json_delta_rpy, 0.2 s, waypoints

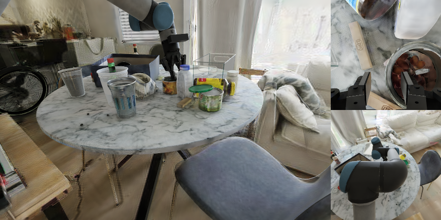R 714 -218 73, -10 -33 -94, -95 30 -1, 36. Camera 105 -648 273, 68 57 -46, 62 -78 -5

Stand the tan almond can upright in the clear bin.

{"arm": {"position": {"x": -3.3, "y": -5.6, "z": -13.0}, "rotation": {"roll": 0.0, "pitch": 0.2, "yaw": -0.3}}}
